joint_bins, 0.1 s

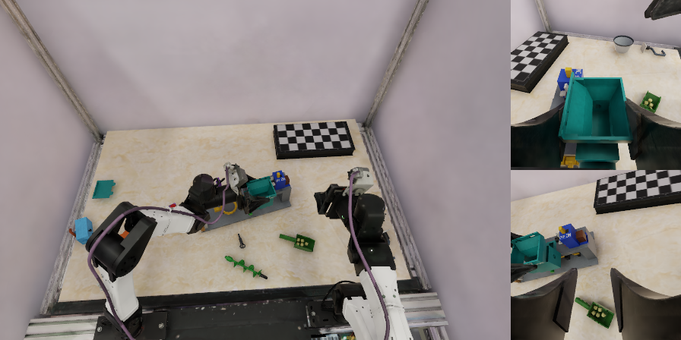R joints -4 37 32 -11 -14 13, 282 -272 229, 94 20 -29, 10 -95 -30, 46. L joints -38 111 56 54 37 1, 341 -92 174, 25 -97 -1, -97 -25 1, 66. Camera -131 -43 983, 56 -3 -83, -6 -100 0

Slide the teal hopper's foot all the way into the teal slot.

128 128 128 128 128 128 132 128 128 128 127 128 128 70
